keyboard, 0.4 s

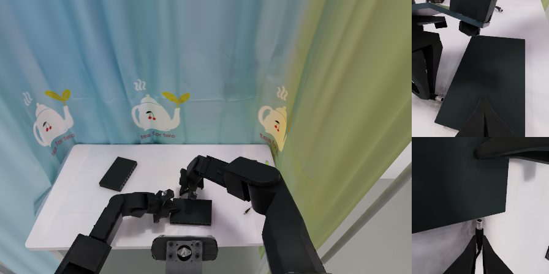R -76 879 579, -50 86 -15, -87 -50 4, 7. L -85 865 491, 81 54 21, 20 8 -98, 0. Camera 901, 2 70 72, 100 -3 0

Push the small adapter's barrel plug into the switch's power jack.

R> s1 x7
